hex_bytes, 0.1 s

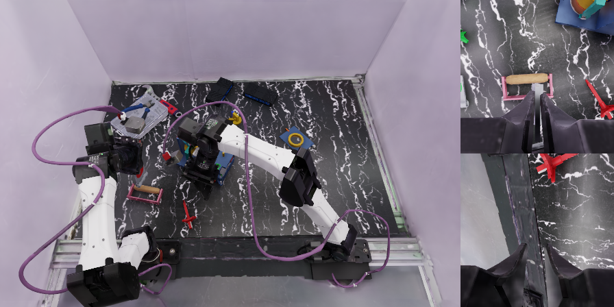R -89 812 326, -36 83 -44, 12 50 86, 19. L -289 756 405, 16 76 62, 97 0 -26, 5. Camera 962, -1 87 50, 100 1 0

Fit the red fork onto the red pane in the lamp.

7FD8008457D27C7729C7A800800800800800800FFF
